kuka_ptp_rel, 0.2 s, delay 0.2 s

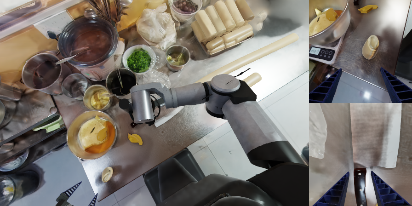R joints -65 -32 64 -91 -61 88 70, 346 -66 17, 0 -9 -100, -100 1 0, 49. L joints 58 117 -13 -118 48 -36 105, 189 316 80, 38 -62 -68, -91 -38 -16, 84. Camera 230 -40 772, 20 -12 -97, -51 -86 0

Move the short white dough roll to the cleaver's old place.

R: PTP_REL {A1 -1.07, A2 -2.85, A3 -1.95, A4 -4.49, A5 -2.42, A6 2.84, A7 1.20}
R: GRIP(49.6)
L: GRIP(84.8)
